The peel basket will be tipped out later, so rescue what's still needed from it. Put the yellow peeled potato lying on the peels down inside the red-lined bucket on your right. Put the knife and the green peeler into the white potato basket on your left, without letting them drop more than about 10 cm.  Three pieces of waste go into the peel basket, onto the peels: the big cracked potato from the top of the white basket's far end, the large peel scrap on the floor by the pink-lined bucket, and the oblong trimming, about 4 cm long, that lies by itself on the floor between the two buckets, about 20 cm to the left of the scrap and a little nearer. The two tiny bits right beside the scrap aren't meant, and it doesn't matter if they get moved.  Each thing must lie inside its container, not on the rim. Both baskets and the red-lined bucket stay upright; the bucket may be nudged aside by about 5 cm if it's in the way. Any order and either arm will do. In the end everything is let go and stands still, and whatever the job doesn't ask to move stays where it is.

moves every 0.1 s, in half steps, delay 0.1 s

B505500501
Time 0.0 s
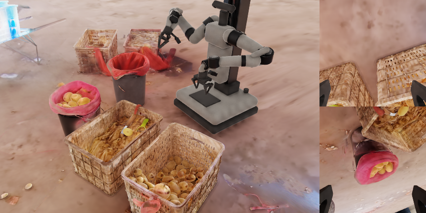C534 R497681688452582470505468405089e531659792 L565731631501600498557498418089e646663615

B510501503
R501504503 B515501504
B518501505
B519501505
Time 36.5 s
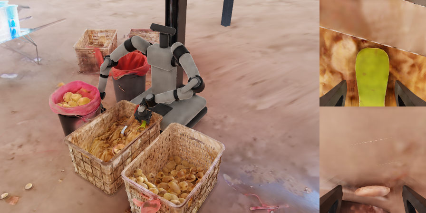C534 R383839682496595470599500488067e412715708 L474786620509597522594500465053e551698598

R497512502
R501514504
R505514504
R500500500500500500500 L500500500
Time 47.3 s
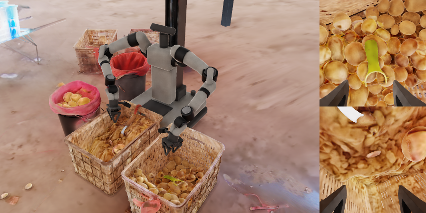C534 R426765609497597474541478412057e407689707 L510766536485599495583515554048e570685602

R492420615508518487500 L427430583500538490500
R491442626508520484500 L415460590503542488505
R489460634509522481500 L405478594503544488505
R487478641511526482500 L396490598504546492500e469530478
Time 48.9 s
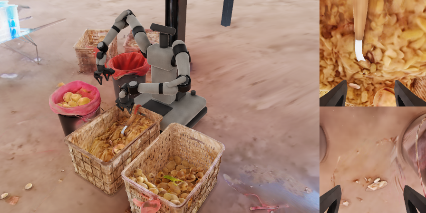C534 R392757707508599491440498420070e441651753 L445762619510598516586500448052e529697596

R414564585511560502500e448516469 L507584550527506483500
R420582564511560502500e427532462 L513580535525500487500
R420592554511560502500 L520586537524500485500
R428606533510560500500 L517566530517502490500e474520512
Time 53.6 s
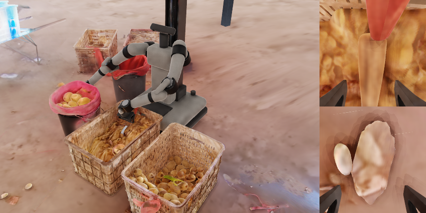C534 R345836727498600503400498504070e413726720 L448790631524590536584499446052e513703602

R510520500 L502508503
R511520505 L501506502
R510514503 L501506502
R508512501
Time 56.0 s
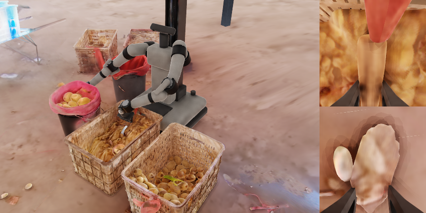C534 R348839727499600503400499502034e413726721 L449790632524590537584500446023e514701601

R496444501 L502412469496496501490
R480424497499498506490 L507392442491490502490
R486400495500492503490 L520388413485484503490
R502388496501490502490 L532398395479480505490
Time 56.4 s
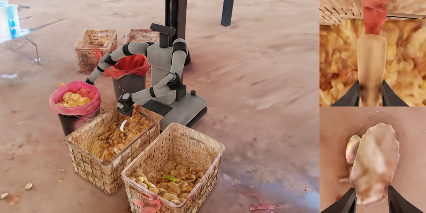C534 R351828726502600503400502499034e410710725 L450771625521591535586500450023e521690599

R520374497500484500490 L549420377478474507490
R530366497500478500490 L554436371477470509490
R546366496499472498490 L559454367478466511490
R556372491498468497490 L562464368478466511490
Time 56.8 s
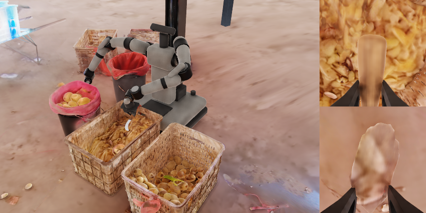C534 R360804724505600504401505484034e412685735 L460758601510596525594499466023e535677598

R570382491498462494490 L566472367478464514490
R579388489497460492490 L566474367478462514490
R587396480496458491490 L569476367479460515490
R591400472494456489490 L569476367479458515490e568494515
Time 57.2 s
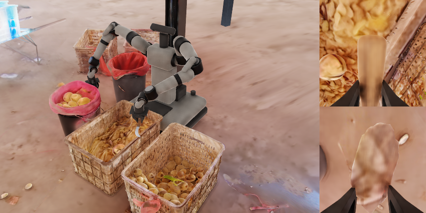C534 R376783722510599505410511457034e423664744 L471754577496599512599505490023e549671601

R594408456493454488490e561422515 L576478364480454517490e566498516
R595416447493452488490e554428505 L581484371483450517490
R600436446497452485490 L587498381487450517490
R605448440497456482490 L588494373487446519490
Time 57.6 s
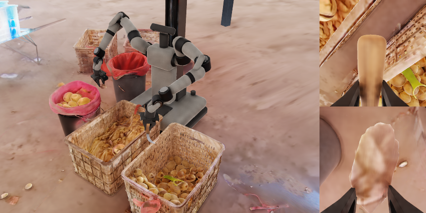C534 R395765712517598505430515430034e434651747 L485750552483598496596518520023e559669603

R591450411491454487490 L585494373488444524490
R586454397489454488490 L586502380490444527490
R579464392489456488490 L581530388492448526490
R579472388489456488490 L575550393493450525490
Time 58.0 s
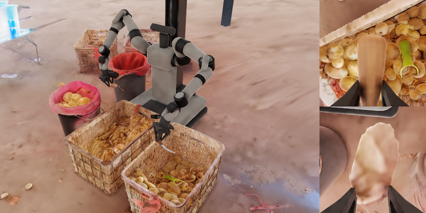C534 R412757693525597505455516412034e435650748 L500750527469593479578537551023e563673604

R580476379487456489490 L549588422499464518490e491572474
R577476379486458491490 L524614448501478514490e479588471
R570478376485460493490 L496644481503492508490
R568478373486460495490 L490660497
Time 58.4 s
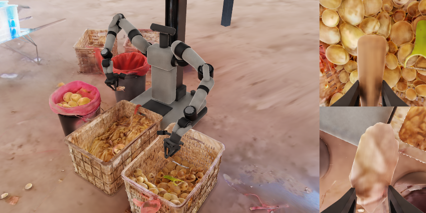C534 R426752670528596505483510402034e425659743 L508768513465589470562546564023e560686600

R562480368486462501490 L480644500
R558484366485462503490 L476628498
R547494364486464508490 L480606500
R536504362488468511490e451594379 L484590505
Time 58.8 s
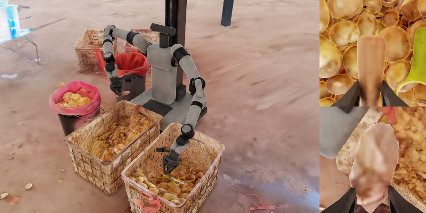C534 R434748643523597503508501400034e411675730 L506793511465589470562546564023e549703596

R530528379490474510490e471576382 L485564506
R529538394491476511490 L486548505
R522572432493484508490 L491528504501502502527
R525606467498490501490 L498518507502500499527
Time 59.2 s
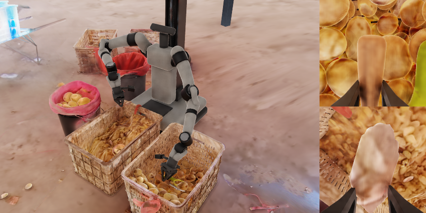C534 R438756622515599499522496403034e406691712 L504801510463588470561547563024e542712596

R522632493 L502510506503500498524
R517634500 L503504500502500499506
R520614500 L504500499
R520596500 L502502503
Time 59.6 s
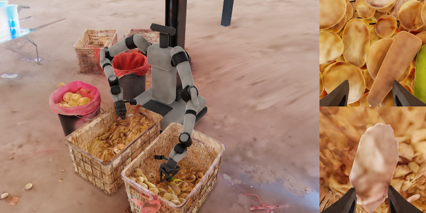C534 R439782622515599501523498403034e407704706 L504802511464589471562546563048e541713597

R516566498
R514548499
R512524499499498498524
R509510499499498498524e504518502
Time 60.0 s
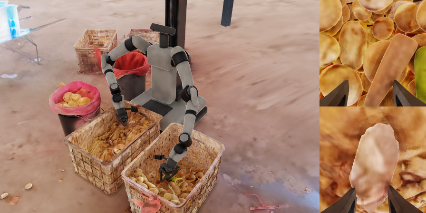C534 R440791622515599501523498403035e409710705 L504803511464589471562546564048e541713597

R507504500499498498522e502514503
R507502500499498498505
R507500500
R506498498
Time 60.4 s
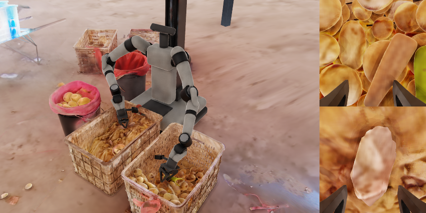C534 R441792622516599501523497403056e409711705 L504803511464589471562545564048e541713597

hold
hold
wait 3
R497478500 L505484504
R494456499 L511468509
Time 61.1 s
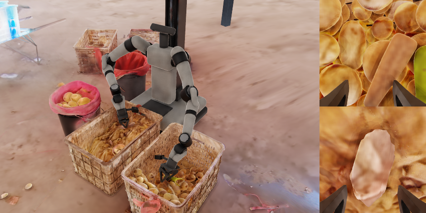C534 R442791622516599501524497403056e409710705 L503803514464590474563544564048e543710596

R490420497 L521426495
R475398493 L529392482493496500500
R480392490 L518360470492498503500
R485402493 L514352468494498502500
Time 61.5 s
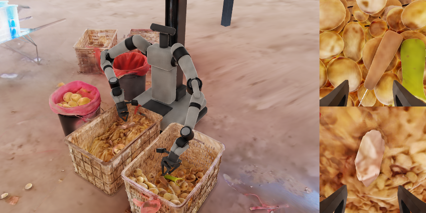C534 R441772621517599500525496403056e407703707 L506787514464589473563545564048e549697596

R493428498 L508368467
R494444495 L501388467
R495472496 L492420476
R494490499 L490440483e508486501
